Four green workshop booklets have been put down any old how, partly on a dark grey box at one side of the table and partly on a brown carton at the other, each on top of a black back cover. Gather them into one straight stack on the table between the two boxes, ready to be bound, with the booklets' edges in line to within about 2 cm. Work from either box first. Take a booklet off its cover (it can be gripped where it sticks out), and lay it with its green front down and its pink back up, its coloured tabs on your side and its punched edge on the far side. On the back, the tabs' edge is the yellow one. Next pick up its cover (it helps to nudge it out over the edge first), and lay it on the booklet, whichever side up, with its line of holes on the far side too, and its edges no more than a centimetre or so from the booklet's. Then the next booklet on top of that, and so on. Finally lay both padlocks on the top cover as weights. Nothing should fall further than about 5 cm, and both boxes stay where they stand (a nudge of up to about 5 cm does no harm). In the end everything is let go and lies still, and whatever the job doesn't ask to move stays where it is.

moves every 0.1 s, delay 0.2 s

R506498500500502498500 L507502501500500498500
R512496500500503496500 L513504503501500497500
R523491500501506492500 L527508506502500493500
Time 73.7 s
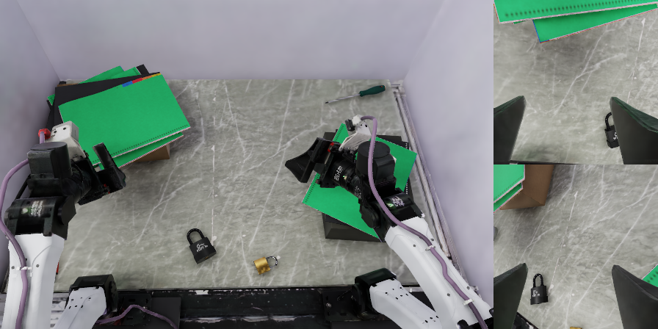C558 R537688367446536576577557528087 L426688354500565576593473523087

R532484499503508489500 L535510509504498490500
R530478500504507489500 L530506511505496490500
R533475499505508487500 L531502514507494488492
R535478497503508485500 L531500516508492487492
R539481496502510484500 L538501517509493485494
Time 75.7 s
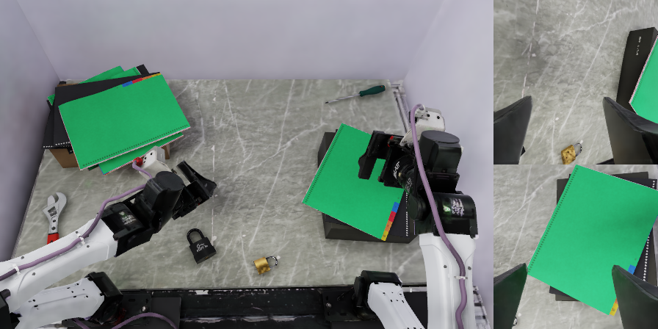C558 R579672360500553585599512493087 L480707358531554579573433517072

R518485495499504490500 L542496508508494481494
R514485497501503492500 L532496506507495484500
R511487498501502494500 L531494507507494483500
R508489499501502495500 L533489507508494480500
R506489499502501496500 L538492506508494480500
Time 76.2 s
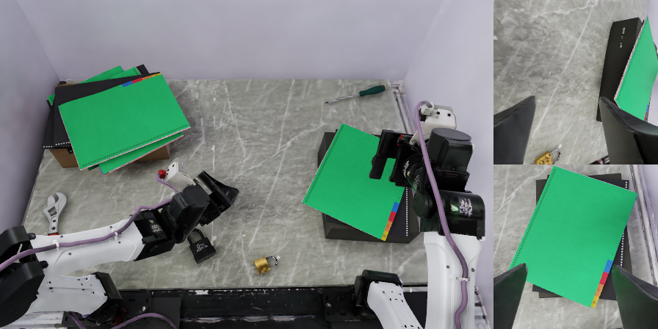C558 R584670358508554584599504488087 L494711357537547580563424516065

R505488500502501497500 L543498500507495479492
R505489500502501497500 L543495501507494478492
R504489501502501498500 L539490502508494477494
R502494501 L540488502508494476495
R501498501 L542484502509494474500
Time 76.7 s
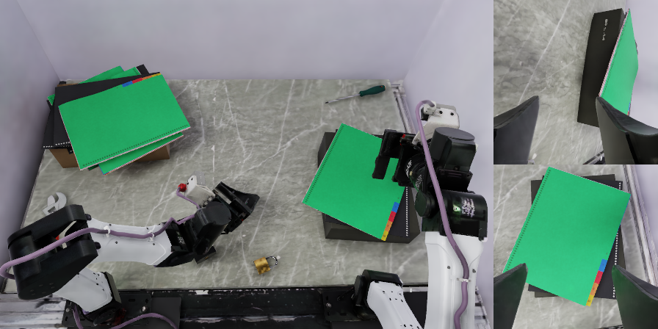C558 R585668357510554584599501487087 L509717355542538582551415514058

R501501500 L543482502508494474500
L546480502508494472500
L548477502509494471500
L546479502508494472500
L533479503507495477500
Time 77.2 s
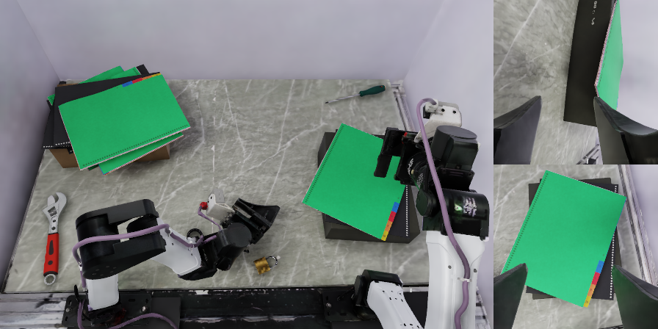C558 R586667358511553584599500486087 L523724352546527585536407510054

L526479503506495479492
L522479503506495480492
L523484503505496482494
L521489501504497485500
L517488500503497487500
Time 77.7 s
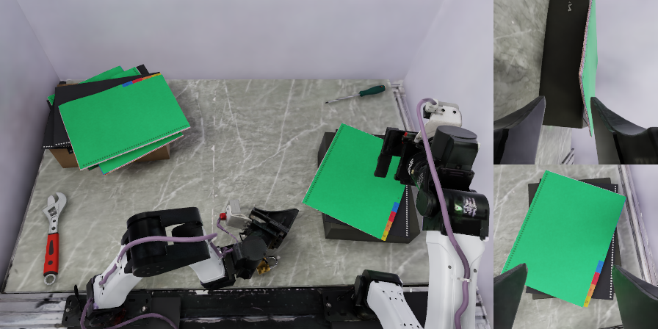C558 R586667358511553584599500486087 L536725351548513587517402505047

L513485502503497488500
L511486503503497489500
L510489503502497491500
L511492502502498491500
L511493501502498492500
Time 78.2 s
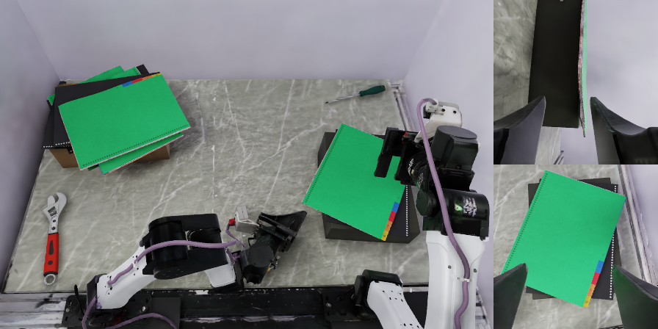C558 R586667358511553584599500486087 L541726350548507588509400503046

L510492501502499492500
L507491501502498494500
L505489502502498494500
L504488502501498495500
L504490502501499495500
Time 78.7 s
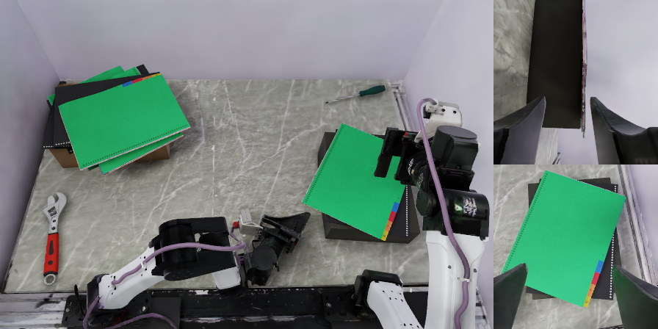C558 R586667358511553584599500486087 L543727350547504588505400502046

L504491502501499496500
L504491502501499496500
L503492502501499497500
L501495501
L500499501
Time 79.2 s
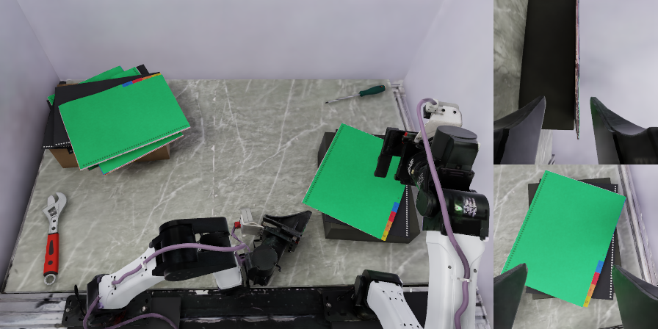C558 R586667358511553584599500486087 L544725350547502588502400501046

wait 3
L502501503
L504500506
L509500513
L513500519
L515502527
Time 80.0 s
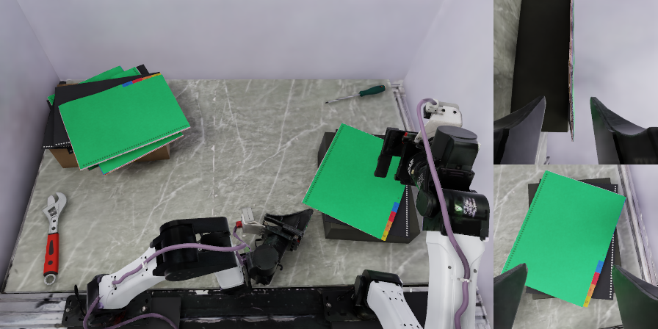C558 R586667358511553584599500486087 L545723351546500589499400500046

L516505531499501504500
L515508526499503505500
L514510519499504505500
L510511510499505505460
L507510504499505505460
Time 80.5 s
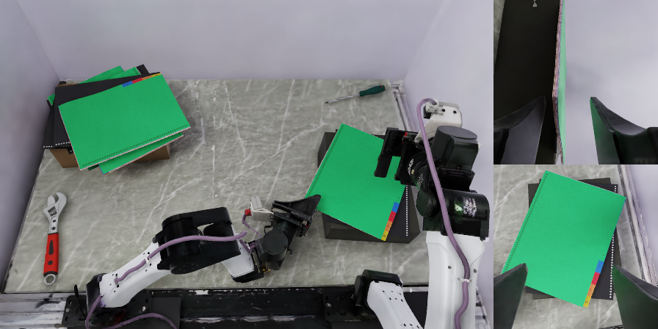C558 R586667358511553584599500486087 L551720360544498590496400499046

L504508502499504505465
L502504503499502503491
L502504503499502503492
L502504503499502503492
L502501503499502503492
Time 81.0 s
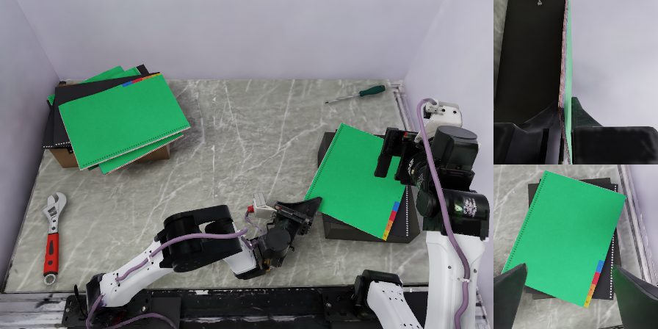C558 R586667358511553584599500486087 L552722361546499589498400500009

L501499502
L499491501
L497483501
L495474501499499502492
L493466500
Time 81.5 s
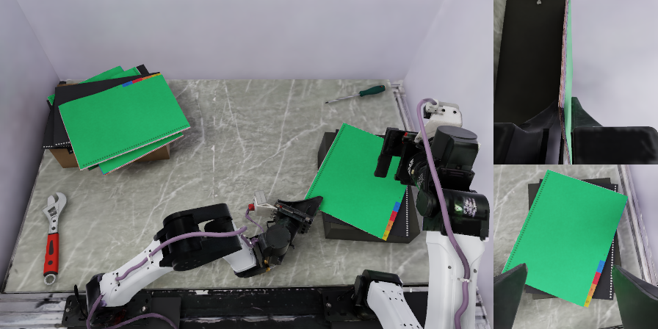C558 R586667358511553584599500486087 L553722362548499588499400500009

L492466499
L491467499501498498492
L493472500501498496492
L493475500502498495492
L493476500502498494492
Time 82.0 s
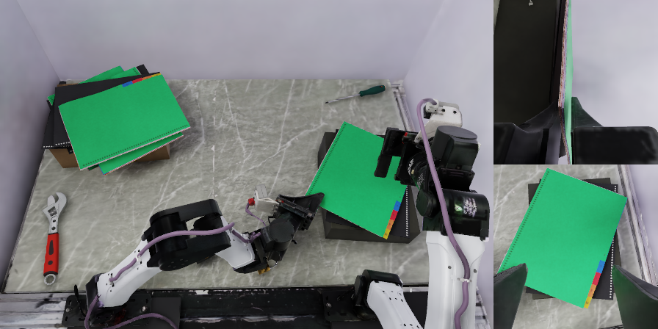C558 R586667358511553584599500486087 L553718362548504588505400502009

L493476500502498494492
L493476500502498494492
L493476500502498494492
L494477501502498494492
L497479501502498494492
L499481501501498494492
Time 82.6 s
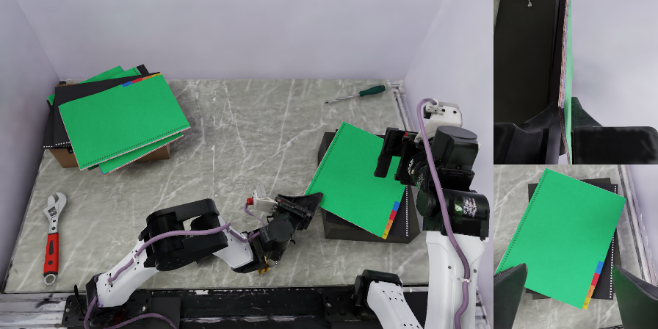C558 R586667358511553584599500486087 L552717361548505588506400502009

L499486501501498495492
L499490501501499495492
L500494500501499496492
L501496500500500497492
L501498500
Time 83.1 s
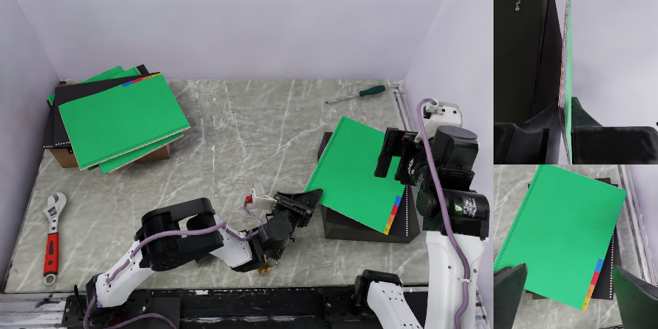C558 R586667358511553584599500486087 L551713362547502588503400501009

hold
L502501499
L502501499
L502501499
hold
hold
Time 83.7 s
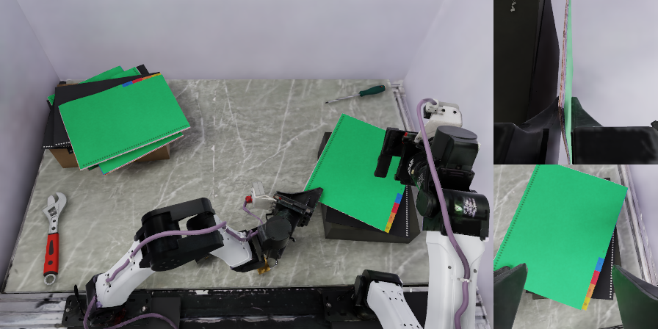C558 R586667358511553584599500486087 L551712362546501589501400501009

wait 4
R498501502499499502500 L495497500500500499492
R495501503498498504500 L489494501499500498492
R491502506496496508500 L475488503498499495492
R488502508494495511500 L462482505497498492492
R488500508495495511500 L462479507498498491492
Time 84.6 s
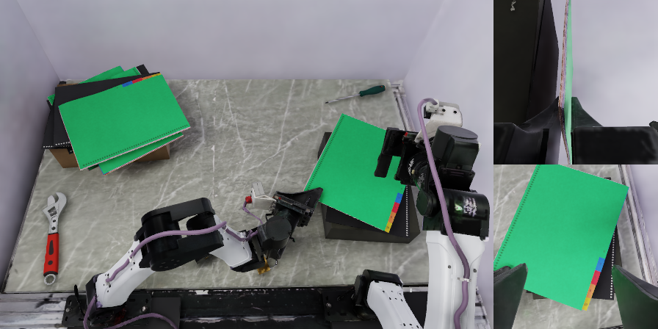C558 R586668358510554584599501487087 L550712362546502589501400502009

R485495508496494513493 L460474510498497489492
R483493507496493514493 L459475510499497488492
R482492507496493516494 L455478508498498489492
R485491505498494513500 L465484506498498491492
R484494505496494514500 L465484506498498491492
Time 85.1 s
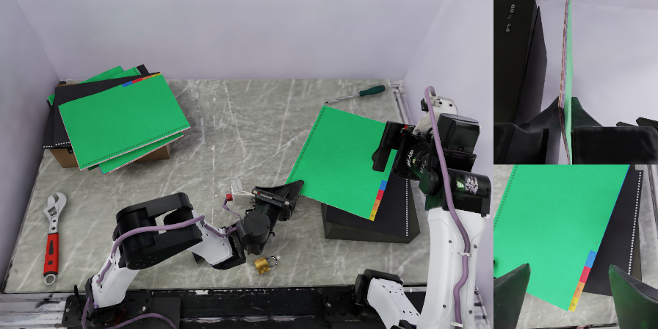C558 R583670361500562579599512490081 L538706364543501590492400504009

R483495505496493514500 L463484506498499490492
R482492506495493516500 L455486506498499490492
R485491504497494513500 L463489507499498492492
R484491504496494514493 L464487506499498490492
R483492504496493515493 L464488504499499490492
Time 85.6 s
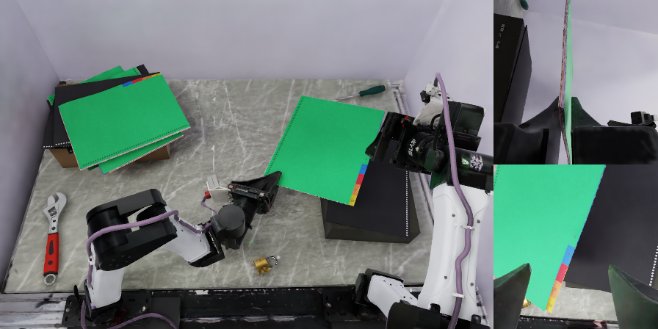C558 R580671365485567573596528495080 L522699367539499592481402507009

R482491505495492516494 L457490504499499490492
R480492508493491520495 L454488506499497490492
R478492509492490523500 L457487506500497489492
R477491509491489525494 L470491502500499492492
R476491508491489527500 L481496500500501495492
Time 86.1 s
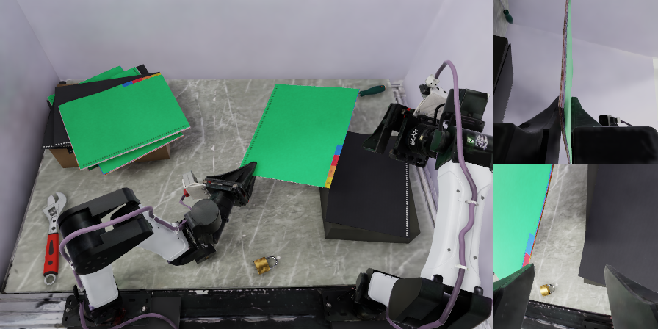C558 R576671368469568566590543498071 L508694370534495594469405506009

R476489507491489528494 L491501498
R476488507491489528500 L495504497
R476487507491489529493 L496506498
R476486508491489529495 L496505498
R476486508490489530493 L495505499
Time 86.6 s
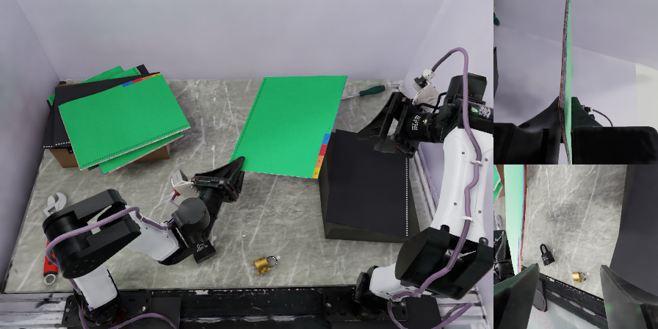C558 R572672373447565555577564498063 L502691371532493594463407506009

R477485508491489530500 L495505499
R476486509492490528494 L496504499
R474487509493491525500 L498501499
R470489509496493520500
R463491510498494516500
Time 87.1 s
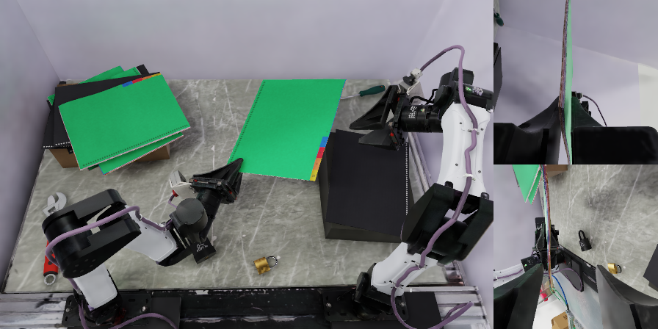C558 R566673380423551540552585492054 L501693370533494594464407507009

R460494511500495512500
R463499510500497510500
R470497508501499507500
R475493507502499506500
R478489505504499505500
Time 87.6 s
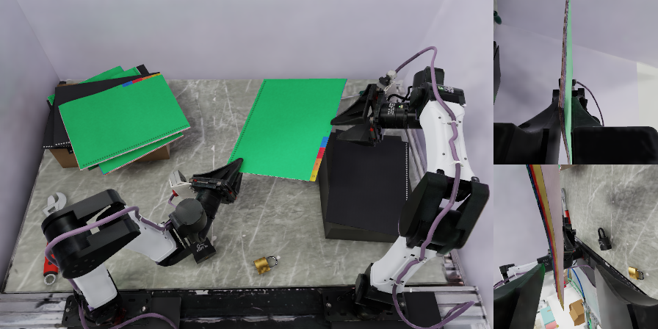C558 R555677384416543533542590490052 L501692370534493594463407507009

R480490503504499504500
R482492500503499503500
R484492499502499503500
R486492500502499502460
R486494499502499502460
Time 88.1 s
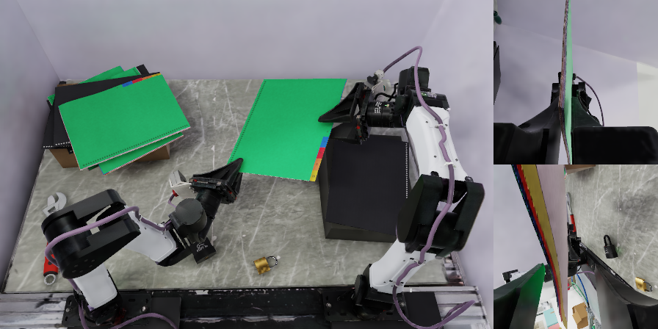C558 R549678387415540534539592490052 L501692370534493594463407507009

R486495499502499501460
R489496497502499501485
R491496497501499500491 L500497501
R493496496501499500492 L501497500
R493497495500498500492 L501497500
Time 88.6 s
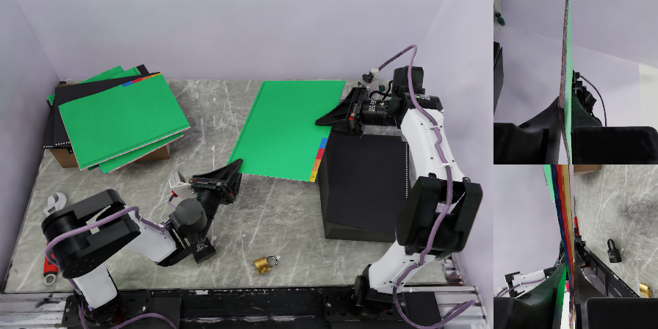C558 R546677388414538535537592492009 L501693370534494594464407507009

R493497495 L501497500
R493497495 L501497500
R494497495 L501498500
R494497495 L501498500
R494498495 L501498500
R495499495 L501498500
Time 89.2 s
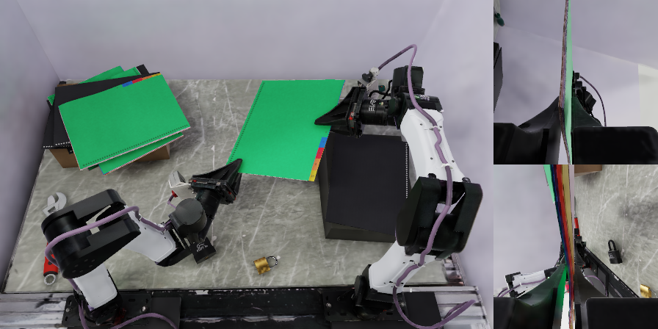C558 R546677389414537535537593492009 L501693370533494594464407507009

R495500495
R495500495
R495500495
R495500495
R495500495
R495500495
R495500495 L502499500500500500540
R495500495 L502499500500500500540
R496500496 L502500500500500500539
R501498498 L503510501497500504507
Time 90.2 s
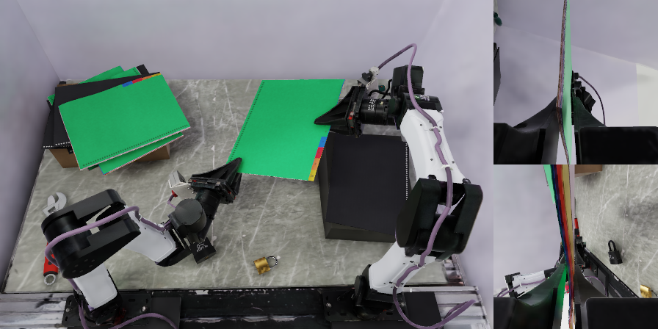C558 R545677388414538535538592492009 L501691370533492594462408506029

R505497500 L504516501496500506500
R505496501 L504517501496500506500
R504496501 L503516501496500506500
R503496500 L502515501497500505500
R501496500 L501513501497500504500
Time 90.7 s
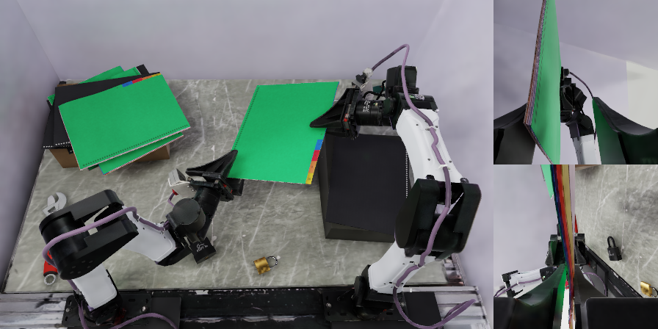C558 R543678387414540533539592492009 L501688370533489594459409504051

R499496499 L501509500498500503500
R498496499 L498508493
R499496499 L496507487
R498495500502499500492 L490505476
R497494501 L482504468
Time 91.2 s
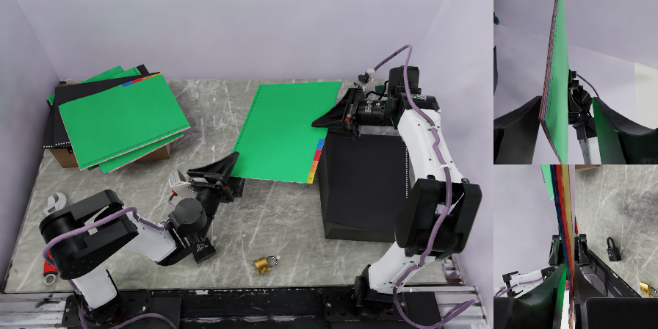C558 R544677387414539533539592492009 L501691370534493594462408506051

R491488503504498494492 L473495469499497500500
R487482506506498490492 L467484475499496498500
R479474507510496484492 L462480488498495499500
R474475508512496478492 L459486498496495502500
R476485508511496475492 L460494510493495506500
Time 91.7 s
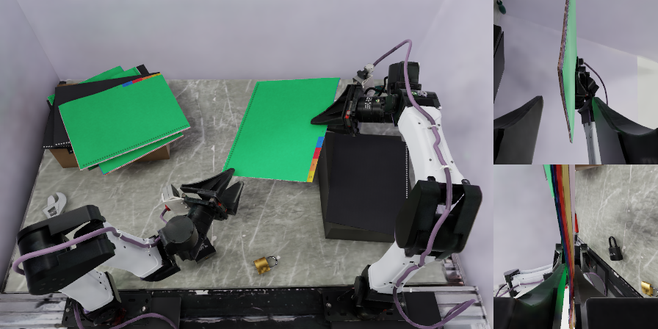C558 R542673387414539533541591496009 L497689359536494593463408508051

R480497509509498473492 L460501520491495509500
R490509510505500477492 L473511517491498510500
R494516510504501478492 L479508517491501510500
R496516510505501479492 L482500518491503508500
R495512511508500478492 L477490522493502506500
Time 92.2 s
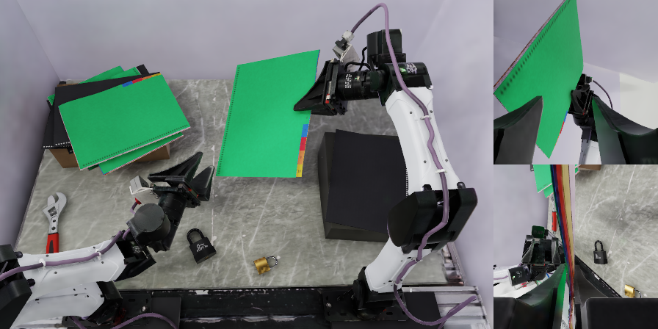C558 R531662387420551532558580516009 L481681363527497596462408508051

R493509511510499479492 L474482521494502504500
R495509511511499479492 L475485519493503504500
R496511512511499479492 L474487518492503505500
R500512514509500482492 L482491512494504503500
R500512515510500482492 L482489510494504503500
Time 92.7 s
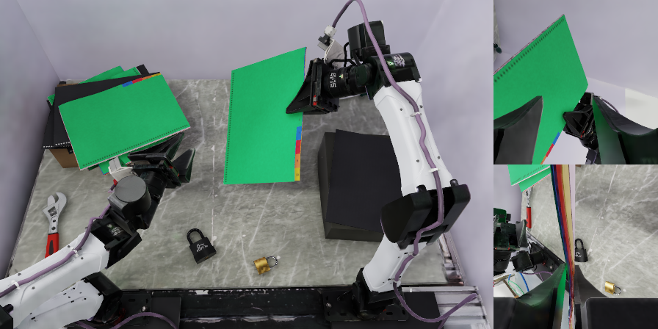C558 R528663386428561532569569524009 L471675372523504597466407512051

R500512515511500482492 L480487510494504503500
R499511514512499481492 L472479514494502504500
R499508514511500484492 L478479510497502503500
R499509516513499482492 L480482509497504503500
R499511517515498479492 L480487510495505504500
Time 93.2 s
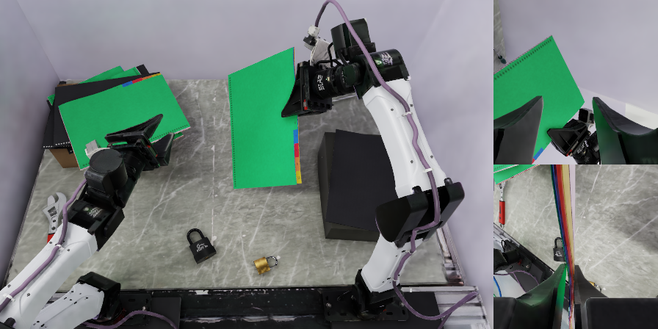C558 R525665385436569534577554535009 L458668379520513597468407519051

R500510517514498481492 L481490510495503504500
R499510517516497479492 L486487507498503503500
R501510518518496478492 L494491503499505503500
R501511519521495475492 L496495502499504503500
R500511519523494474492 L497495502500502502500
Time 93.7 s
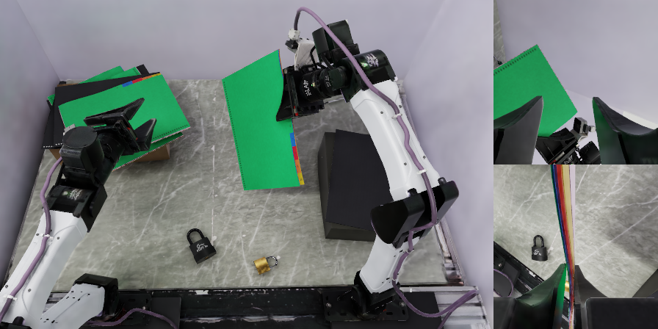C558 R522667384444574537580537547009 L450663383520519596470408525051

R501511521524494473492 L500494500502502502500
R503511522525495473492 L500494500503502502500
R504507523526495474492 L500493500503501502500
R505503523528495475492 L499492500503501501500
R505499523530495476492 L498493501503500501500
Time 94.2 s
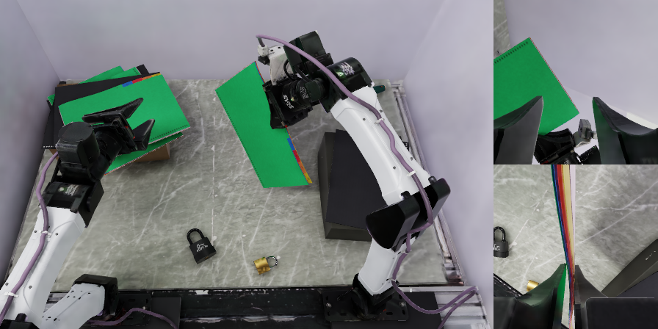C558 R520672383456580541578512562009 L449663384522522595471409528051

R506496523531495477492 L498493501
R505494524532495477492 L499495501
R504494526533495478492 L500496500
R502496527533496477492 L500496500
R501498527534497478492 L500497501
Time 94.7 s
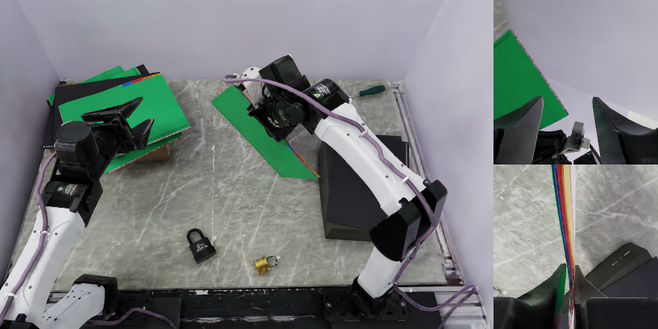C558 R518680383469580551564478574009 L449662384522521595472408527051

R499498528534498478492 L500497500
R499499528535498479492 L500497500
R497499528536499480492
R496501528537500481492
R493503527537501481492
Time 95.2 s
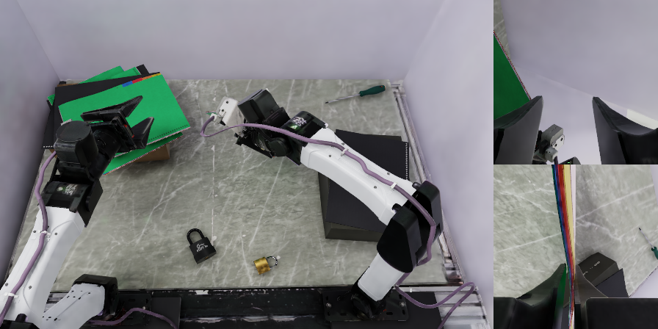C558 R515691384478574563541448575009 L449662384523520595472407526051

R491506526537502482492
R495496524531505488492
R494501523530506488492
R494507521528507488492
R497508517526508489492
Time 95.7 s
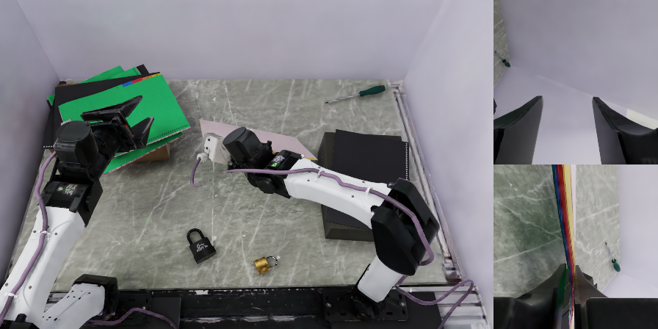C558 R511702387482560578519425563009 L449662384523520595472407526051

R497517512524508488492
R499517510524509489492
R500511510524510492492
R502510508523510493492
R505506506521511495492
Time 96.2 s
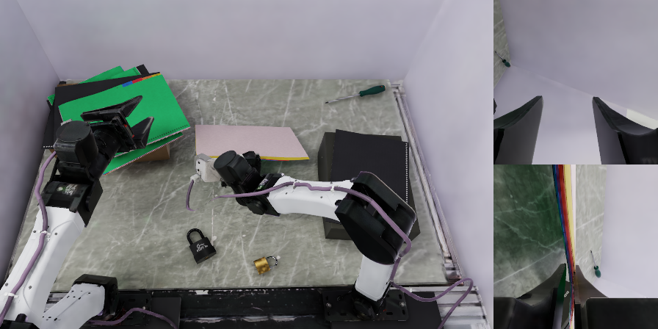C558 R507715389485550585504414551009 L449662384523520595472407526051

R507504505519511497492
R508502504517511497492
R509497503514511499492
R510496502513511499492
R511496501511511500492
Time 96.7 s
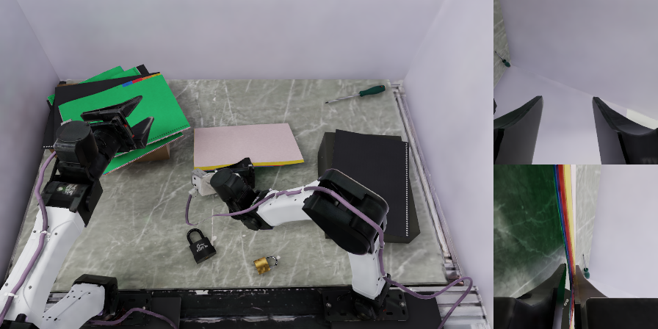C558 R505724390486541590497409541009 L449662384523520595472407526051

R511499500511511499492
R513501499510512498492
R513502499510512498492
R514502498509511499492
R514502499508511499492
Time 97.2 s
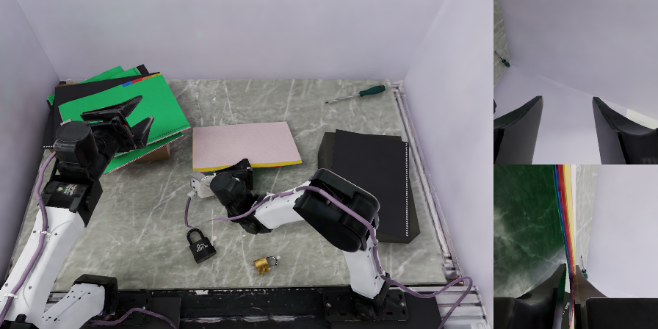C558 R504725390486537592497407537009 L449661384523520595472407526051

R515500499507511499492
R514500499507511499492
R514499498507511499492
R514499498507511499492
R514499498506511499492
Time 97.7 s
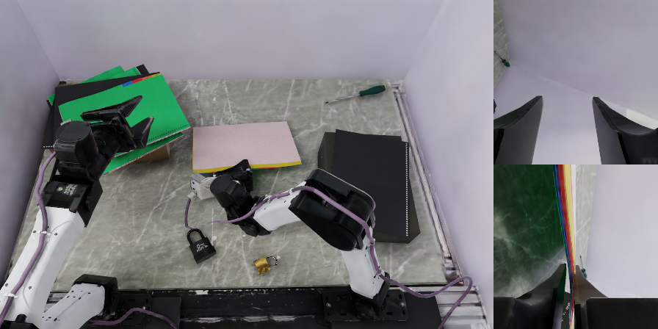C558 R504726390487536592496407535009 L449661384523520595472407526051

R514499498506511499492
R514498498506511499492
R515497499505510499492
R515495500504509499492
R513494500503508499492
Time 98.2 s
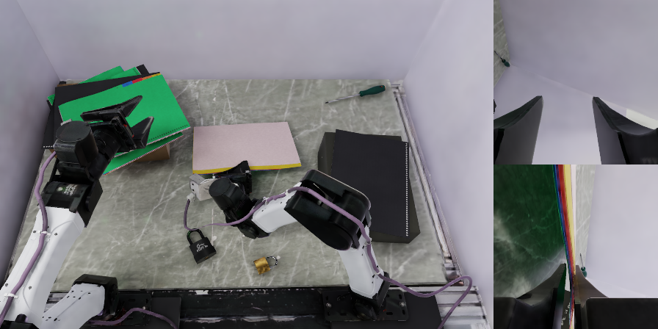C558 R504727390488533594497406533009 L449661384523520595472407526051

R510494501503506499492
R507494501502504500492
R504496501
R501497501
R500498501
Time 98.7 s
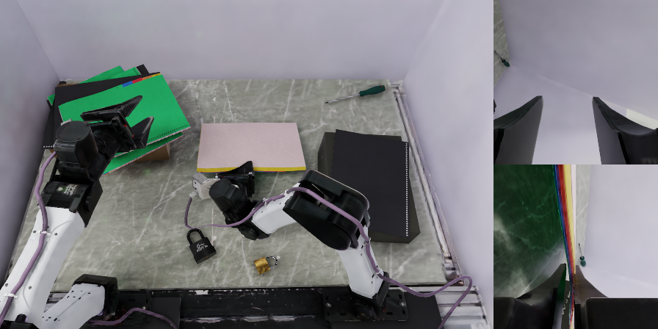C558 R507727389495531595498405531009 L449661384523520595472407526051

R500498501
R499498501
R499498501
R499498501
R499498501
R499498501
R499498501
R499498501
R499498500
R498498500
R499500500
R499501500
R500504501
R501507500
R501509500500499500532
R501510500500499500532
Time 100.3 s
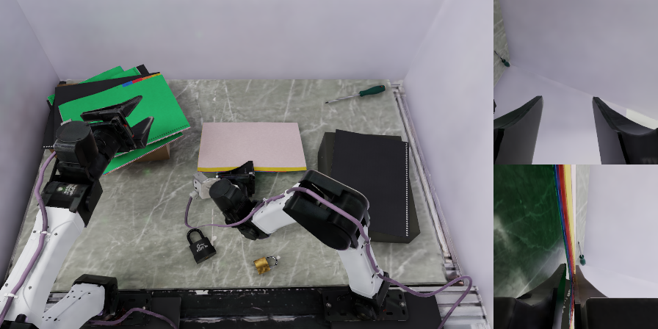C558 R507727389496530595498405530009 L449661384523520595472407526051

R500511500499499499528
R500514499497498498500
R500518499492498497500
R499521498489497497500
R498525498483497497500
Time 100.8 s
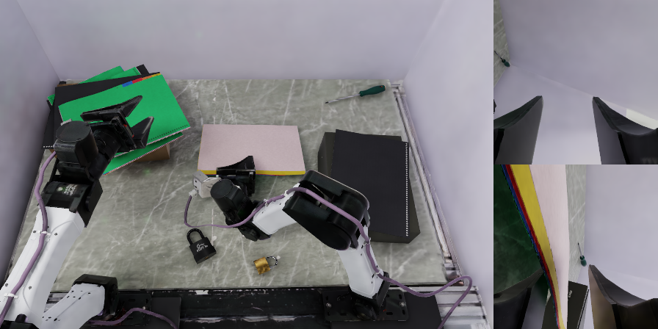C558 R507726390495528596502404528040 L449661384523520595472407526051

R497523497479497497500
R496519497477497498500
R496514496476498500500
R497515495475498499500
R499518493474498499500
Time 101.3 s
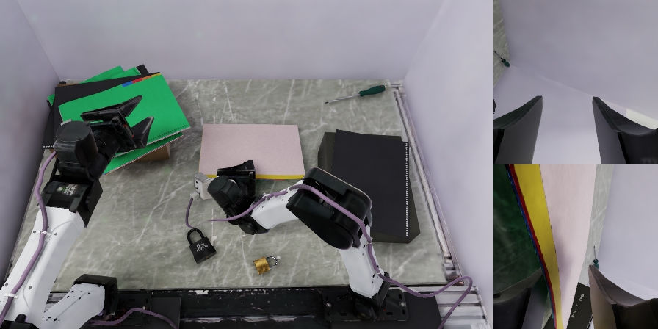C558 R507732389494542591499409542040 L449661384523520595472407526051

R501520490475498498500
R503520486477499497500
R503515480482499497500
R503510476486500497500
R503499473490500498500
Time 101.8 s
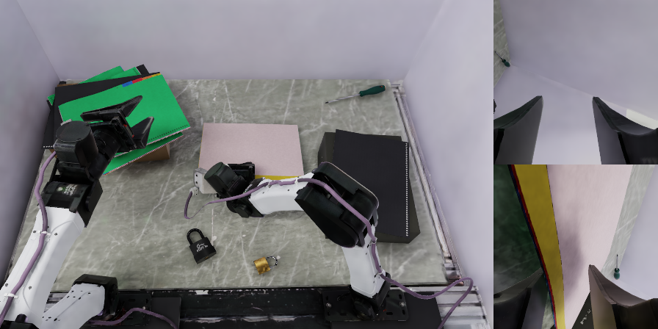C558 R507735389493561579500421561040 L449661384523520595472407526051

R503489471493500498500
R506476471495501500500
R512468473495503502500
R526468479495508504500
R536472483494511505500
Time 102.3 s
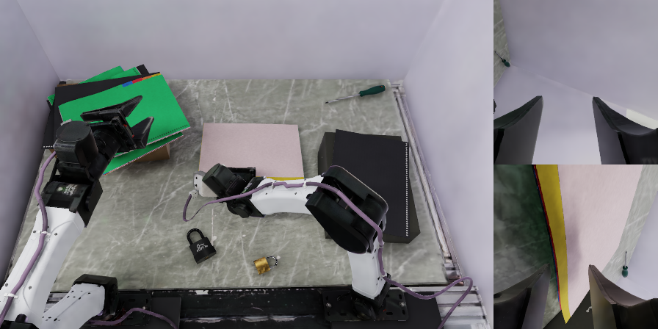C558 R507733383494568573501426568040 L449661384523520595472407526051

R538485485493511503500
R543493486491512503500 L504501500499501501500
R546496487491513504500 L508502500499502501500
R544497487490512505500 L510502500498503502500
R543493487491512508500 L519503499497505504500
